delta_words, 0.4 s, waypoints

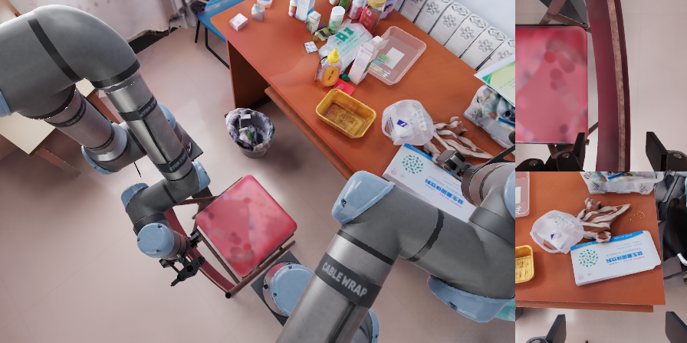R 410 560 187, 36 87 35, 66 3 -75, 88. L -228 1014 101, 3 100 2, -75 3 -66, 57. Camera 1779, 0 94 35, 100 0 0

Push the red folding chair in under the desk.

L left 1 down 8 away 4 tipaway 0 open 1
